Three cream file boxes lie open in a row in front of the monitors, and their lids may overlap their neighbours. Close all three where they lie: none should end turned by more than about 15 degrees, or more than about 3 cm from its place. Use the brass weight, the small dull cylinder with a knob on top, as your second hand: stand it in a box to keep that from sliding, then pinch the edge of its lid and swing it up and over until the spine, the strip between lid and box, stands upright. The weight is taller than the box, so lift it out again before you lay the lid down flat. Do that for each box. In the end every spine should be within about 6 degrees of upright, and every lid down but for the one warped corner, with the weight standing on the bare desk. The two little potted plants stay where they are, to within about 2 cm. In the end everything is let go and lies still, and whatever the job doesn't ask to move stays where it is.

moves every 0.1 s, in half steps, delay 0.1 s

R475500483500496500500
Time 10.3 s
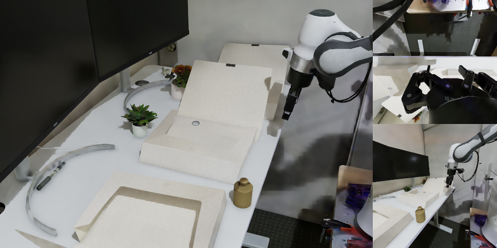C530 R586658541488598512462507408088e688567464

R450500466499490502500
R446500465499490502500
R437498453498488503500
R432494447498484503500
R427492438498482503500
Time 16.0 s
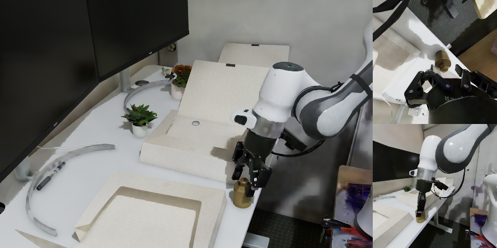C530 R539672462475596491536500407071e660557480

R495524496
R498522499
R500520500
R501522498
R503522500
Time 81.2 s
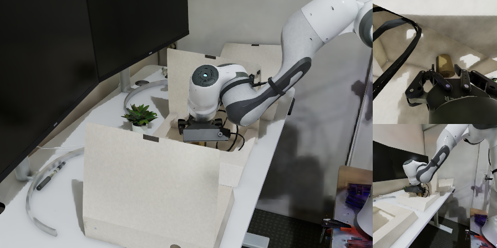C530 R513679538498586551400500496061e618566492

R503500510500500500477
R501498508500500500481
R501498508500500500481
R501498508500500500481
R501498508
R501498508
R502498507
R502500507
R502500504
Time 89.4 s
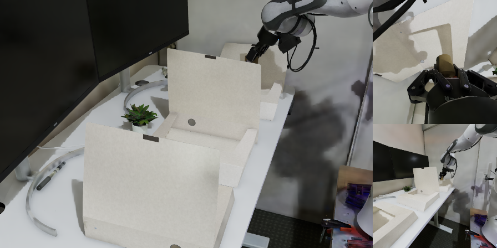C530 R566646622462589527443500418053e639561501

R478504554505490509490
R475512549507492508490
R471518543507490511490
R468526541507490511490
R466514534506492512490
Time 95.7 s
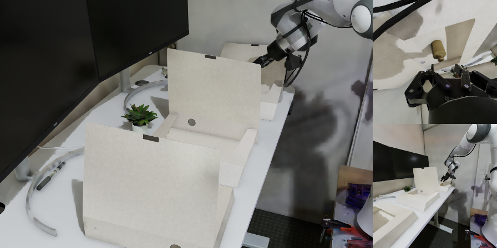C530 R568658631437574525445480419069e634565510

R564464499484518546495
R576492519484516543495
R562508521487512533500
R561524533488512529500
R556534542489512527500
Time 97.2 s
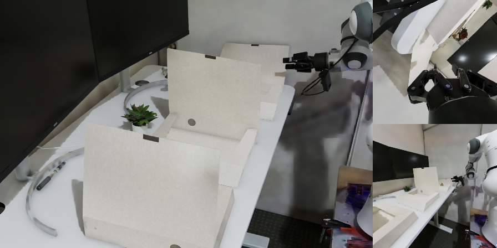C530 R608655650410519538461429442050e645574529

R563558572482510532500
R556562574481510534500
R541562568482508532500
R520574569482508532492
R503580571482508532492
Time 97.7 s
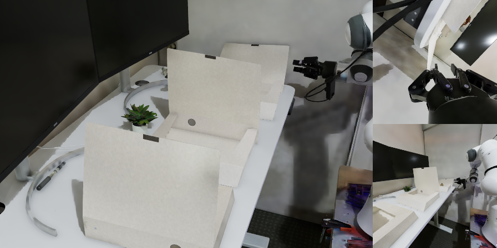C530 R621662661411503545471419449046e649585542

R492578565483506528494
R474564556486502522500
R465546548488500516500
R461530543490498510500
R468522534491498508500
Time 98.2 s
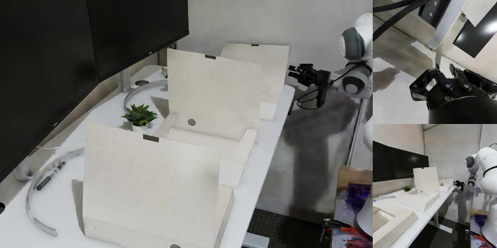C530 R618671670413494549480414453039e650596550

R474522530491500505500
R477524526490500503500
R479526524489502501500
R477528523489502501500
R477528523489502501500
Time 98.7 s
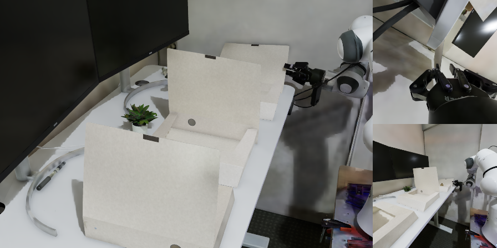C530 R614669673413491548483414452039e649599552

R476530521489502501500
R476530521489500501500
R481530518487500500500
R486530514487502500500
R490530513487502500500
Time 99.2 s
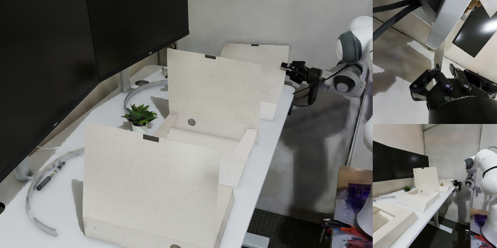C530 R611669675412491548483414452039e648600552

R491530511489502501500
R491530511489502501500
R491530511490502500500
R491526508492500501500
R495518506
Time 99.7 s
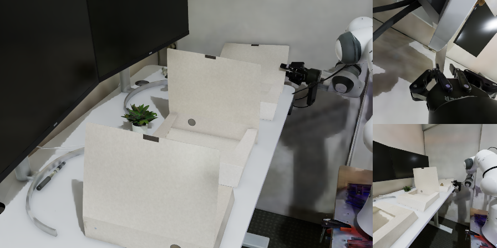C530 R611671676413492548483412455039e648601553

R498508503
hold
hold
hold
hold
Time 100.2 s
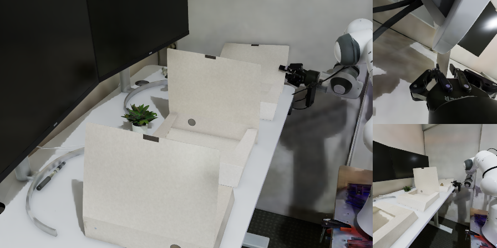C530 R610673677413493548483411457039e648602554

hold
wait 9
R502500494498502499461
R501500488497502498461
R500488484490502500464
R498476483484502500473
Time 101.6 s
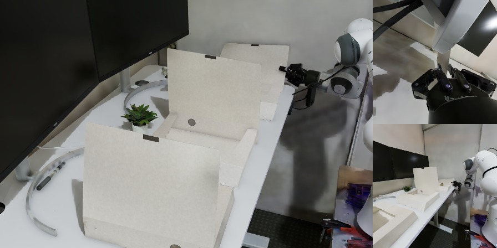C530 R610673677413493549483411457022e648602553

R493462479483500502482
R490454474486498502492
R488444467503498500500
R484436462517498495500
R480432454530496491500
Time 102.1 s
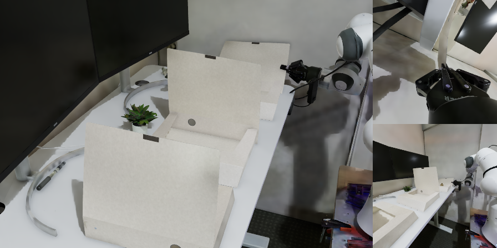C530 R611668675414495551482410461003e648596550

R480430448540496488497
R477430441544496486497
R475432437547494486497
R475436432550494486497
R473438428550494486498
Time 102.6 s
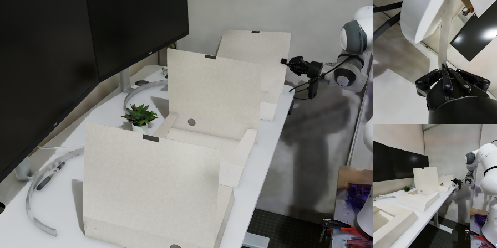C530 R609659670413491549475424441003e648590546

R472444425550494486498
R472446422550494486498
R470452418550494486498
R470456415548494484498
R468460414549494483498
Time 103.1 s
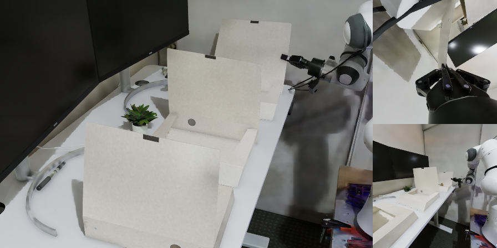C530 R606651661412485545468448421002e647584541

R468464414551494484498
R467468413551494484498
R468474414551494484498
R469480420545494485498
R472486425541494487498
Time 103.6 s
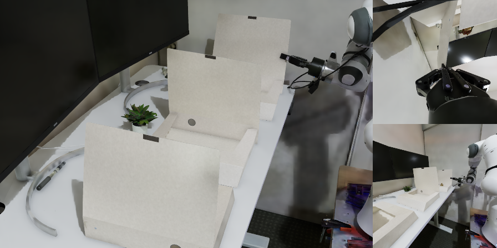C530 R603646650410481540464477409002e647578535

R475490432537494488498
R477492436534494489498
R481496450523494493498
R481498452522494492498
R483498454521494493498
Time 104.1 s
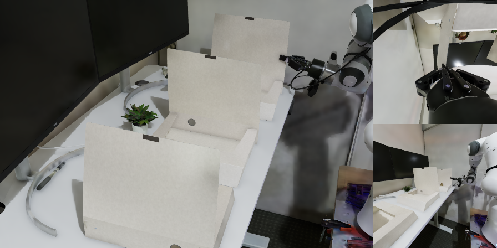C530 R600645643409480536464497407002e647576532

R483500454521494493498
R485500460517494495498
R486502463515494494498
R486502463518494494498
R485504460518494494498
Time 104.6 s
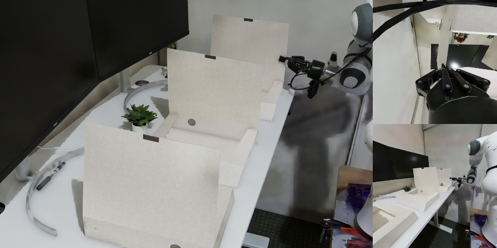C530 R599644639408479534464506407002e647575531

R485504460518494494498
R488504467514494496498
R488504473511494496498
R490502477507494498498
R490502477505494497498
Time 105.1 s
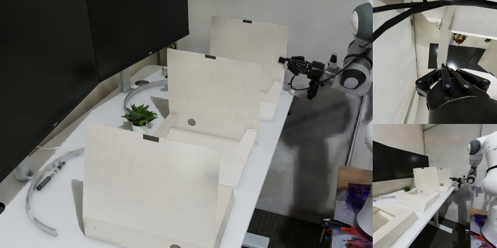C530 R598645637408479533464514408002e647574531

R490502477504494498498
R492502478504494498498
R490502480504494498498
R494502482
R494502488
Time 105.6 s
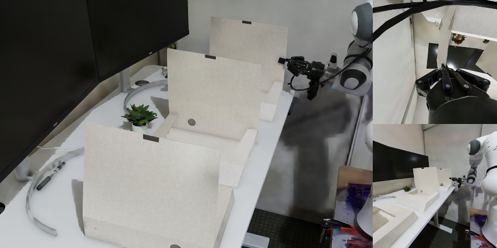C530 R598645635407479531465516408002e646574530

R496502492
R498502493
R498502496
hold
hold
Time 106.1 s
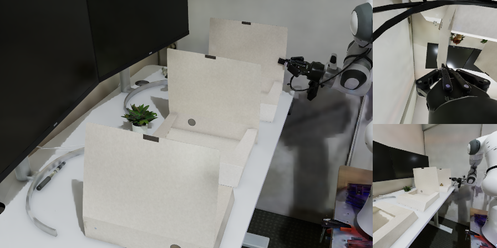C530 R597645634407479530467517407002e646574530

hold
hold
R500502500498500499526
R500502500498500499526
R500500503498500499524
R504496508499502502515
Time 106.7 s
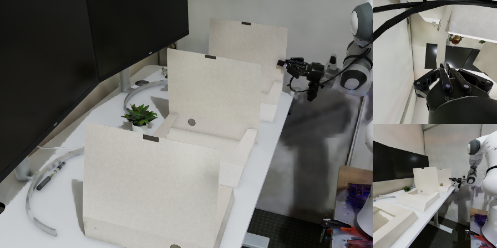C530 R596646633406480529468516407017e646574530

R507492513502504501506
R507492513
R507492513
R506492512
R504496511
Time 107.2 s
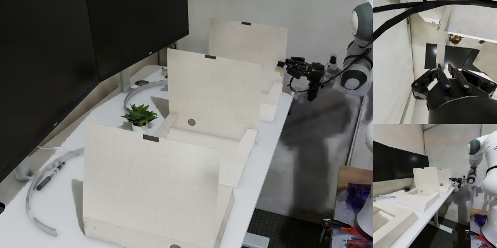C530 R597645633406480529468516407028e646574530

R503498510
R501500508
R501502506
R528506497498510499506
R555510488498520499506
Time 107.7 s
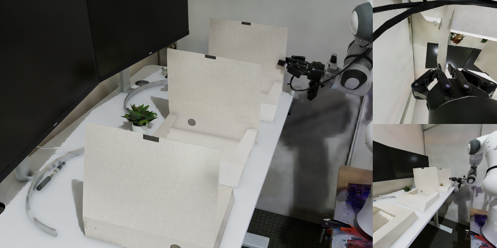C530 R597645634407479530466517407029e646574529

R559508483500522500505
R557514463493524492500
R547520450486526482500
R513522441478522473505
R483520434472514465505
